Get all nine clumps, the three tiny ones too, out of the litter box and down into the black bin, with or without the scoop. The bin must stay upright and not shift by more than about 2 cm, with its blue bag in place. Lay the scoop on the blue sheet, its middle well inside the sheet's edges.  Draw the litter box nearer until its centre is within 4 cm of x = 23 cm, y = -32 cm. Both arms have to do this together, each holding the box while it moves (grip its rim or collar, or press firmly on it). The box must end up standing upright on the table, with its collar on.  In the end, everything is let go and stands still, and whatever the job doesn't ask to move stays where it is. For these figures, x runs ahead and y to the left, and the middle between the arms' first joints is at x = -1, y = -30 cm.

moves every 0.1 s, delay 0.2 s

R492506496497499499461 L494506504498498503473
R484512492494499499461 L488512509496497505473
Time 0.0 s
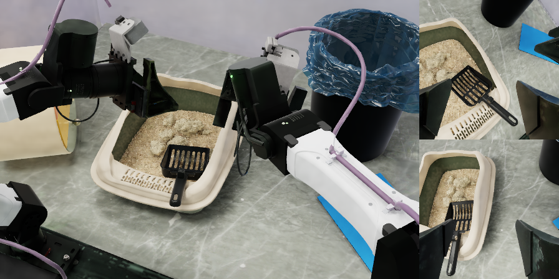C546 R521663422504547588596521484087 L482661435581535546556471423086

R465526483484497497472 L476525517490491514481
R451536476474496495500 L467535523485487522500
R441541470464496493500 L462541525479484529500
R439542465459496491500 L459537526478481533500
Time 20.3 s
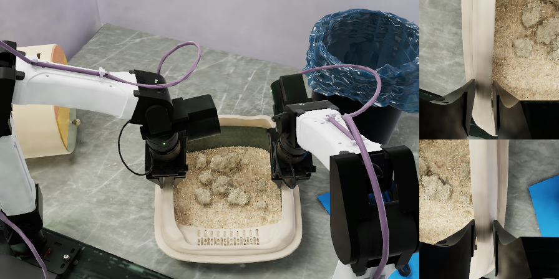C546 R539702414500591542600500501023 L481703416499593536600501502022

L497500500
L497500501
L497500501
L497500501
L497500501
L497500501
L497500501
R500500499500501500540 L497500501501500501539
R500500499500501500540 L497500501501500501539
R500499500500501500540 L498500501501500501535
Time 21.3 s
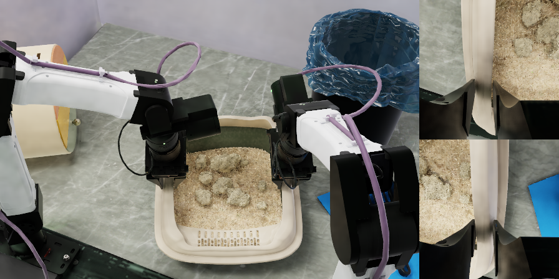C546 R540703412500593538600499501042 L480703415498594534600501502040

R495496514507499501527 L503498505
R493494520509499501523 L506497506503500497500
R493494521510499501515 L507497506503500497500
R493494521510499501500 L507497506503500497500
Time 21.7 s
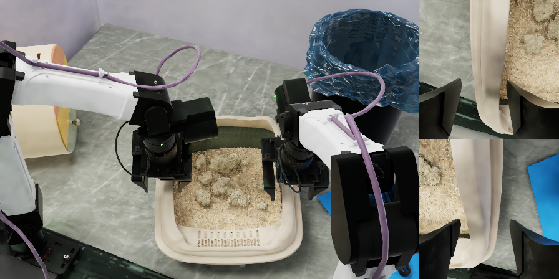C546 R541704408501595532600498500085 L478704414496594533600504501060

R495494519509500501500 L506497506503500498500
R495495515507500501500 L505498505503500498500
R497497511505500501500 L504498505
R498491504503500500500 L503488500
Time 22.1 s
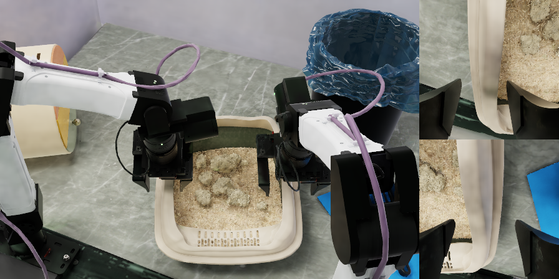C546 R540703411501593537600499501086 L479704414497594534600503501060

R499485498 L502479494
R498471489502500500500 L501458486502503499500
R497459483 L499441478504505499500
R483453485507501500500 L480431500510511498500
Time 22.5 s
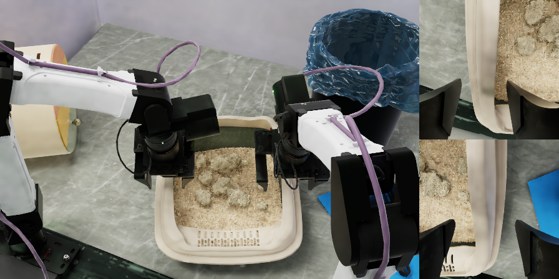C546 R539700412500591540600500502086 L481700414499593536600501500060

R470453488511502499500 L461430524516516497500
R452466495515502499500 L443438552523522497500
R444475503518504499500 L439444567528528497500
R449484512518506499500 L444459572531533499500
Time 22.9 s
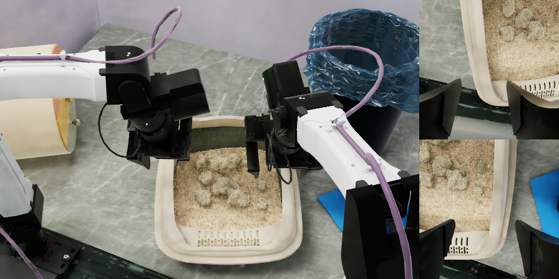C546 R529686409496585552600500506086 L477677416515587546599490486060

R457488520518508499500 L455468573532537500500
R472492521513510499500 L471474567528536501500
R481496521509509499500 L485475559523536500500
R492498517505508499500 L501479544517532499500
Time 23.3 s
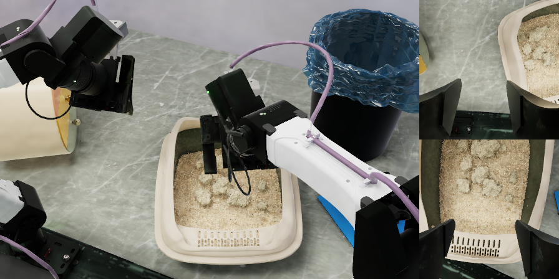C546 R512681410495576565600500508086 L453664439528570565594493466060

R498497513504506499500 L510485532512529499500
R502497509503505499500 L517492516507523498500
R502499508502504499500 L520496507504518498500
R501499507501504499500 L518497504502513497500
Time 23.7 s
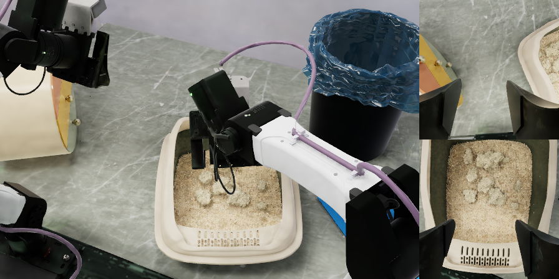C546 R510681412498573568600499504086 L448659450539563567586500449060

R501500506501503499500 L516498504501509497500
R501500505 L514499504500507496500
R501502503 L513499505500505496500
R501502501 L511499504500504496500
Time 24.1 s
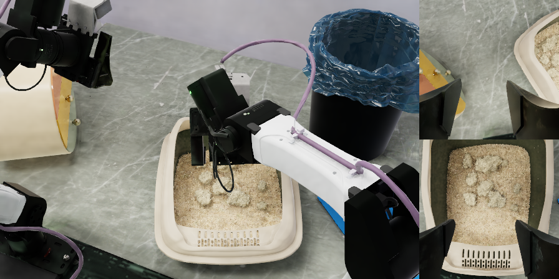C546 R510681414500572569600499501086 L450659450544562565582501443060

L508498502500503497500
L504499501
hold
hold
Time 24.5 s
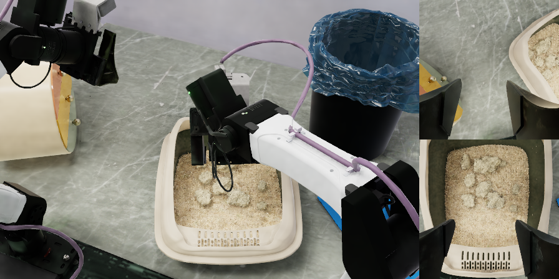C546 R510681414501572569600498500086 L452658451549560563580499440060

L499502500
L499502499
L499502499
L499502500
L499502500
L499502500
L499502499
L499501499
R502508501498496499482 L499501499
R504516502496492499482 L498501500
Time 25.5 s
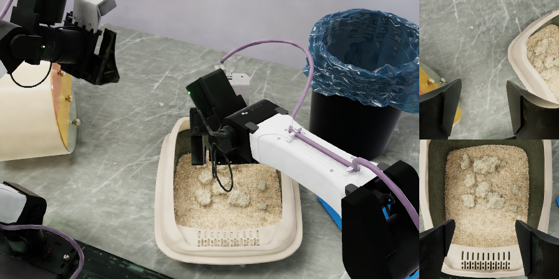C546 R510681414501572569600498500086 L453658451549560563580498440060

R506531504490482497487 L499501499
R509546504483473494500
R512560503477463491500
R510567499473456490500
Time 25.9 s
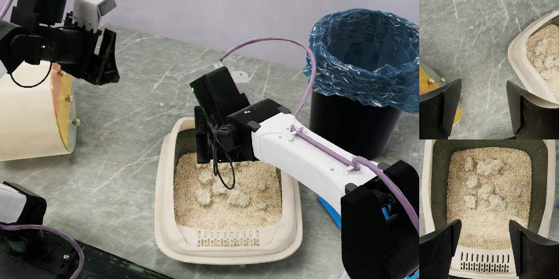C546 R511683417495574567600498509068 L453658451549560563580498440060

R507561496475456492500
R504551495478458495500
R501535496484466498500
R501524497489473500500
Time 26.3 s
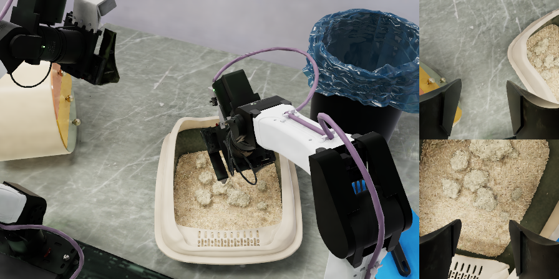C546 R516703418486590542591495542068 L453658451549560563580498440060

R501514495493482501500
R501508493495488501500
R500503494496492502500
R501502494496495502500
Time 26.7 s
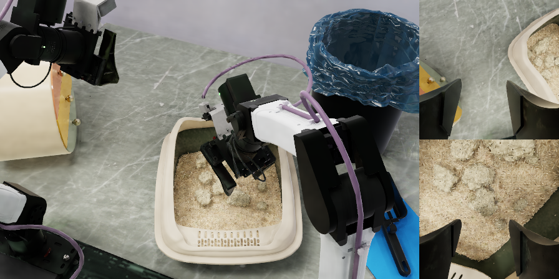C546 R516708419480592533581497558068 L452659451549560563580498440060

R501503494496496502500
R501503494496497502500
R502503494496498501500
R501503495497499501500
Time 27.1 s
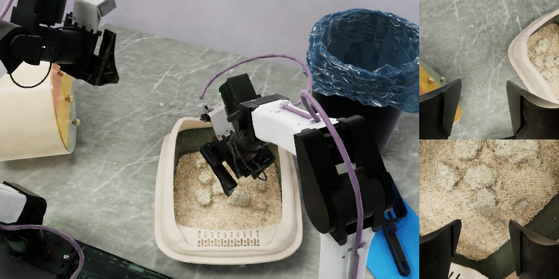C546 R516708419478592531579498561068 L452659451549560563580498440060

R500502497
hold
hold
hold
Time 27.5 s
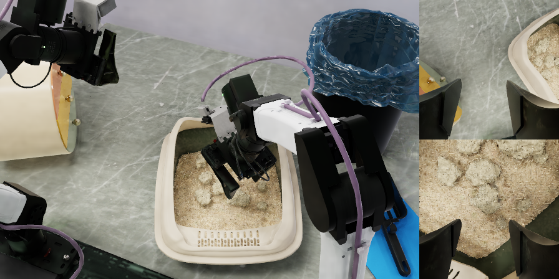C546 R516709417477593528578501562068 L452659451549560563580498440060

hold
R499506502499498498506
R498512503498495497506
R496524505496492496505
R495533505495489495500
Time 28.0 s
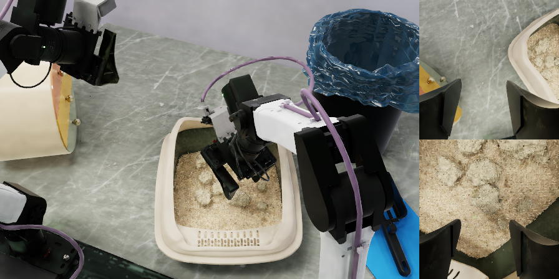C546 R516710418477593527578501563073 L452659451549560563580498440060

R494531505497491496500
R493525505500493498500
R493514506503496500500
R493508506504498501500
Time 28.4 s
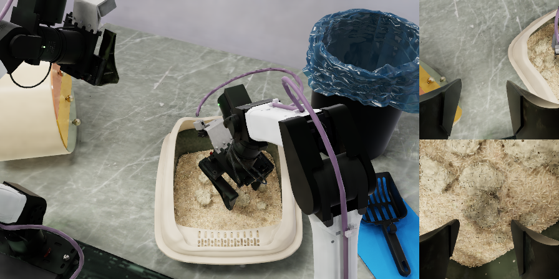C546 R517720418480596518574502568073 L452659451549560563580498440060

R494507503503498501500
R495507499
R496507496
R497506495
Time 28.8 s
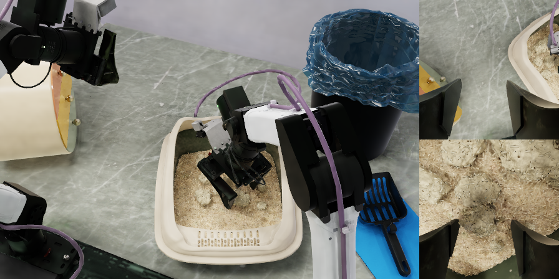C546 R516721421479595522573500568073 L452659451549560563580498440060

R497507494
R497507494
R498507493
R498506493
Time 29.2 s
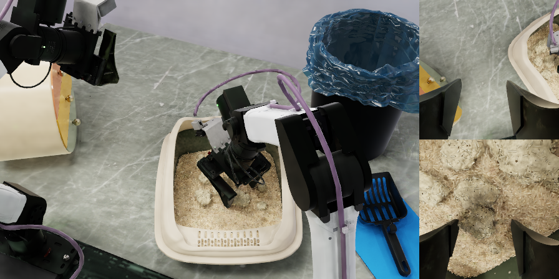C546 R516721422479595523573500569073 L452659451549560563580498440060

R499503495
R499502496
R499502496
R499502496
R499502496
R499502496
R499502496
R499502496
R499503496
R499502496
R499502496
R499502496499500500460
R499502496499500500460
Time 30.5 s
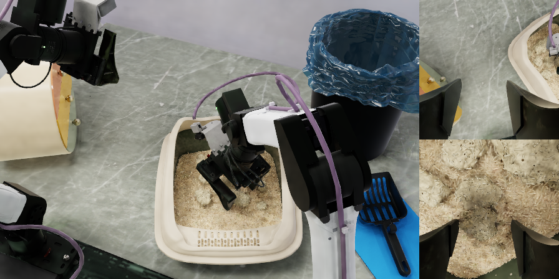C546 R516722421479595523572499569073 L452659451549560563580498440060

R500503496499500500460
R501503496498500500461
R501502496498500500461
R501502496498500499461
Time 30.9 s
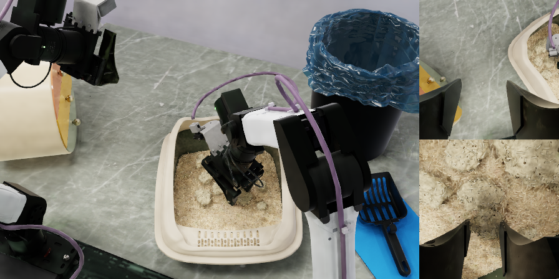C546 R515722421479595523572499570039 L452659451549560563580498440060

R502492495
R502482495
R503458495502502502490
R503434495506504505490
R505407502514507510490
R506388514523510514490
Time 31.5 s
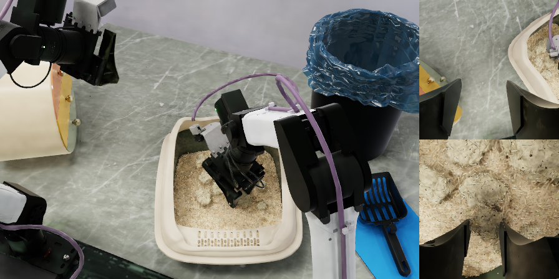C546 R516720417479596519572501570039 L452659451549560563580498440060

R510382522527514516490
R516384528528517517490
R522390532528519517490
R525394534528519517490
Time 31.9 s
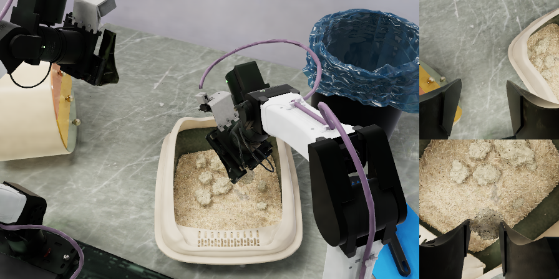C546 R517689421469584544578496563039 L452659451549560563580498440060

R529395537529519516490
R533392542530519516490
R538391547531519515490
R542390550532519515490
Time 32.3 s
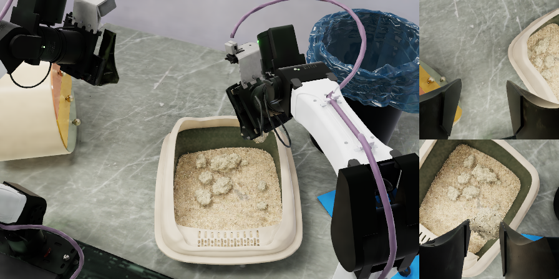C546 R524670428468572561586496550039 L452659451549560563580498440060

R547395553531518513490
R551402555528517512490
R558417560524516511490
R564428561520514509490
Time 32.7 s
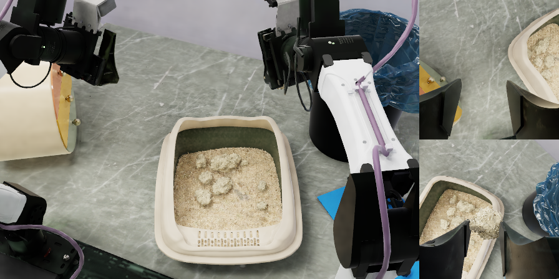C546 R538644444474550583595497532039 L452659451549560563580498440060

R571446561515511507490
R575458559511508505490
R573487550505505503490
R570513541499502501490
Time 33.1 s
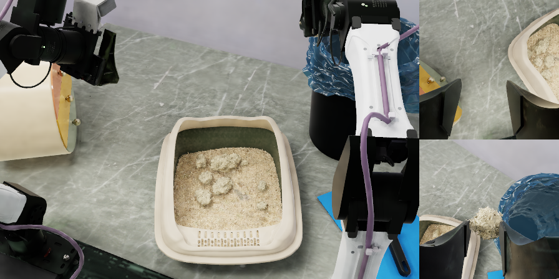C546 R556634463480540590598500522039 L452659451549560563580498440060

R555541526494500499490
R544552517492499497490
R531550507492499496490
R525541505494499495490
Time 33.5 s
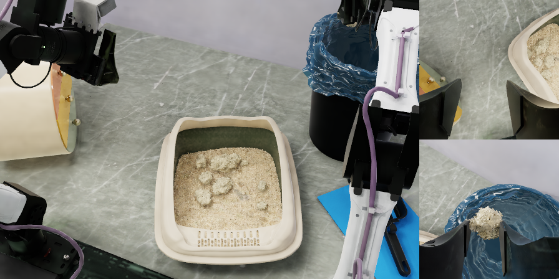C546 R575650476482547586598504518039 L452659451549560563580498440060

R522529505496499495490
R521521504498500495490
R519507502500501496490
R516495500502502496490
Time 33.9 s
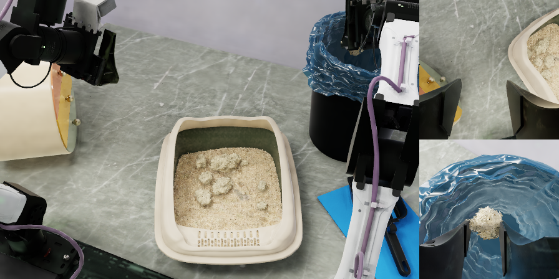C546 R578665477480557580598504521039 L452659451549560563580498440060

R514487501504502497490
R514485501504502497490
R514485501504502497490
R514485501504502497490
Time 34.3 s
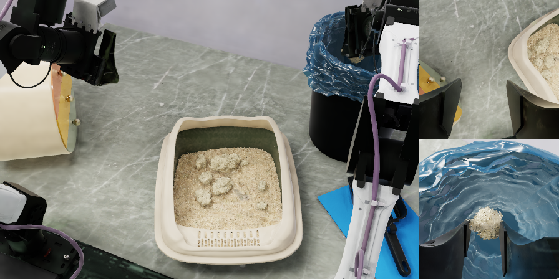C546 R578668477480558579598504522039 L452659451549560563580498440060

R513484501505502498490
R510485502505502498490
R505488502504501498490
R501489503503501498490
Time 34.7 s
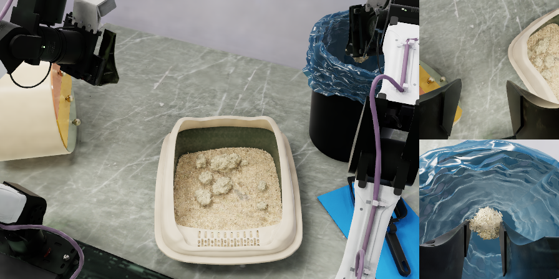C546 R582667477482558580598503520039 L452659451549560563580498440060

R499489503503500499490
R499491502503500499490
R498497501
R498501500
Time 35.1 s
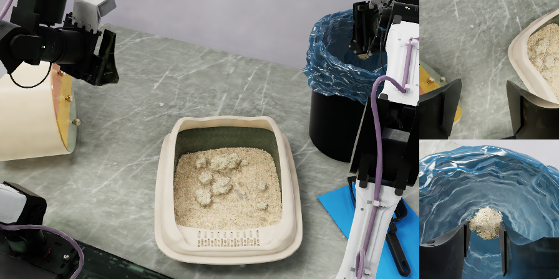C546 R582664477483555581598501520039 L452659451549560563580498440060

R498502499
R498503498
R498503498
R499503498
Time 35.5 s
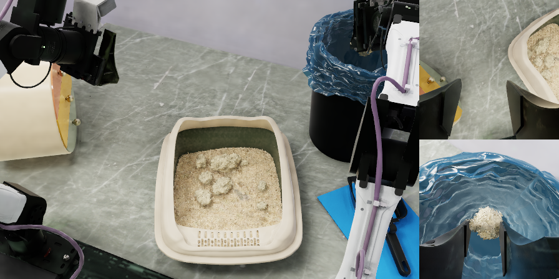C546 R583664478483555582598501520039 L452659451549560563580498440060

R499502498
hold
hold
R500499499
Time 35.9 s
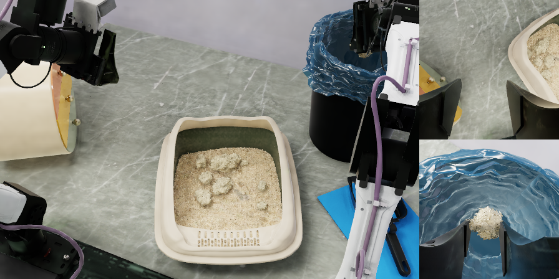C546 R583665478483555582598501520039 L452659451549560563580498440060

R500498499
R500498499
R499498499
R499498499500500500514
R499498499500500500514
R500498499500500500514
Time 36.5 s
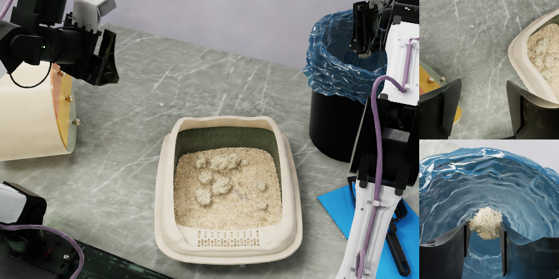C546 R583665478483556581598501520039 L452659451549560563580498440060

R500498499
R500498499
R499497499
R500498499
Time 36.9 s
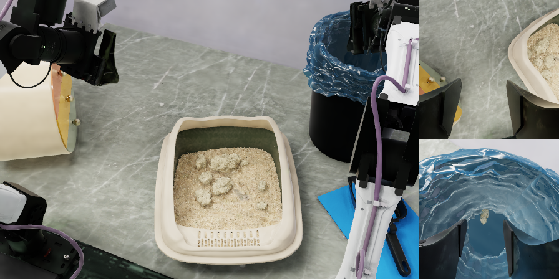C546 R583665478483556581598501520052 L452659451549560563580498440060

R498488498502500500500
R496478498504500501500
R491455495508500502500
R488434493512500502500
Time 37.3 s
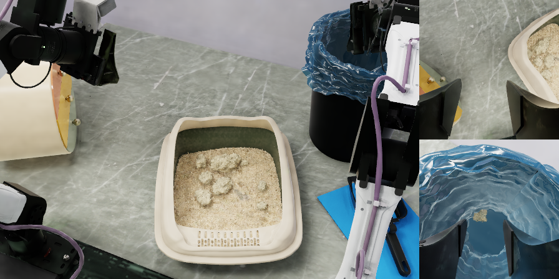C546 R583664477483555581598501520052 L452659451549560563580498440060

R478417482516500503500
R467409470517500503500
R452422453513495502500
R443437445510490500500
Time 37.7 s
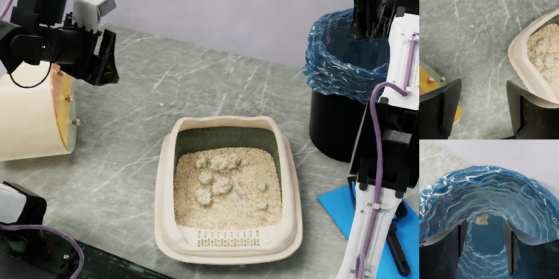C546 R580646473485547587598500518052 L452659451549560563580498440060

R438470442503484496500
R438497443497479493500
R438528447490474489500
R438548449485470486500
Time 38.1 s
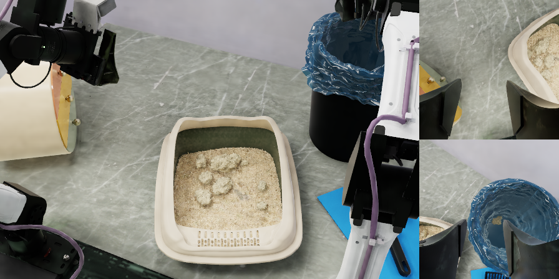C546 R562624451477537590596494527052 L452659451549560563580498440060

R442567454481467483500
R445578457479465481500
R452587464477464479500
R458593468476463477500
